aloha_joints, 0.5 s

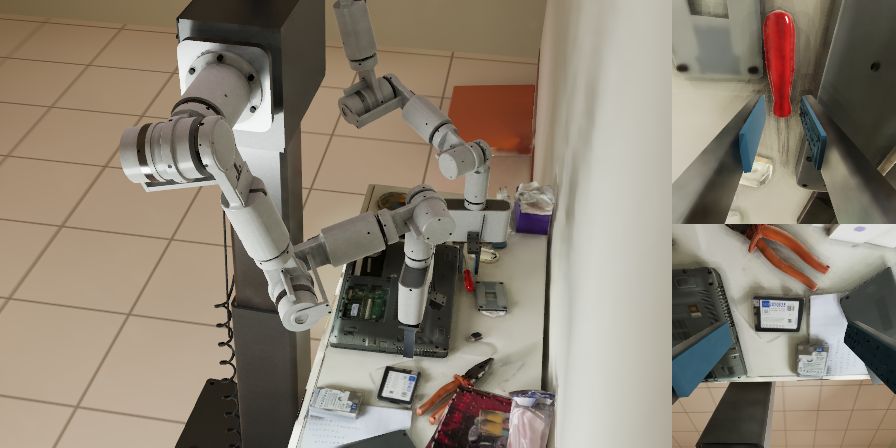R joints -75 103 65 -86 -5 106 27, 323 -116 167, -1 1 -100, 0 -100 -1, 94. L joints -104 -90 134 -67 -10 77 38, 392 297 29, -1 0 -100, -98 -20 0, 27. Torso joints 414. Base. Camera 502 -1560 1453, -18 80 -58, 97 22 0
[-1.814, -1.563, 2.331, -1.164, -0.178, 1.347, 0.668, 0.29, -1.311, 1.806, 1.126, -1.504, -0.087, 1.842, 0.464, 1.00, 0.414, 0.000, 0.000, 0.000]

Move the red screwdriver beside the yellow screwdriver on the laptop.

[-1.817, -1.568, 2.331, -1.138, -0.177, 1.326, 0.672, 0.27, -1.311, 1.806, 1.126, -1.504, -0.087, 1.842, 0.464, 1.00, 0.414, 0.000, 0.000, 0.000]
